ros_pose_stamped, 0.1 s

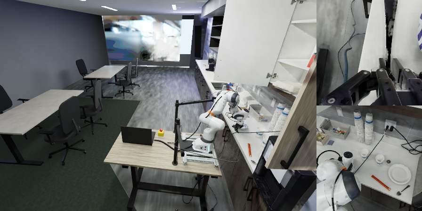R 443 431 14, -5 22 -97, 98 20 0, 17. Camera -340 -1300 1191, -13 88 -46, 99 15 0
pose: {position: {x: 0.4429, y: 0.4306, z: 0.0145}, orientation: {x: -0.627, y: -0.771, z: -0.071, w: 0.090}}
gripper: {position: 0.0173}

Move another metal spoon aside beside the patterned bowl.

pose: {position: {x: 0.4442, y: 0.4312, z: 0.0143}, orientation: {x: -0.626, y: -0.771, z: -0.072, w: 0.090}}
gripper: {position: 0.0003}
